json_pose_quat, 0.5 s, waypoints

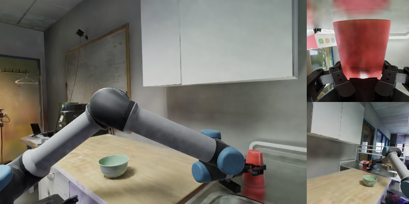R 797 -520 80, 89 -46 -6, 46 89 0, 63. Camera -48 -690 386, 75 66 -4, 66 -75 -2
{"arm": {"position": [0.797, -0.520, 0.080], "rotation": [0.667, 0.171, 0.707, -0.162], "gripper": 0.063}}

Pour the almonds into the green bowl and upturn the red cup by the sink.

{"arm": {"position": [0.797, -0.521, 0.073], "rotation": [0.667, 0.172, 0.707, -0.162], "gripper": 0.023}}
